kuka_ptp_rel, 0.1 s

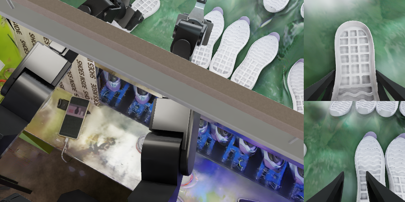R joints -71 -10 21 -27 -15 -11 52, 755 -27 401, 70 10 -71, 14 -99 0, 38. L joints 63 -9 -20 35 24 -16 -55, 736 183 351, 62 -22 -75, -34 -94 0, 66. Camera 167 -190 1264, 33 18 -93, 47 -88 0

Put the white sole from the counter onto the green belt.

R: PTP_REL {A1 1.64, A2 0.57, A3 0.11, A4 -2.12, A5 -0.14, A6 1.22, A7 0.07}
R: GRIP(39.3)
L: GRIP(94.8)
